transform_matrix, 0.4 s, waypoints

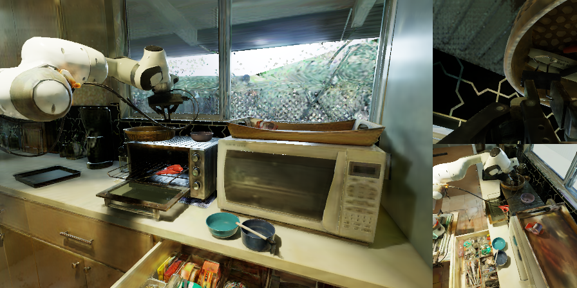R 843 140 376, 53 33 -79, -63 77 -10, 17. Camera 37 -594 433, 86 48 -18, 49 -87 0
matrix: -0.575 -0.627 0.525 0.843 -0.545 0.772 0.327 0.140 -0.611 -0.098 -0.786 0.376; gripper: 0.017

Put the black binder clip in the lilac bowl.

matrix: -0.706 -0.363 0.608 0.865 -0.285 0.932 0.225 -0.014 -0.648 -0.014 -0.762 0.366; gripper: 0.000
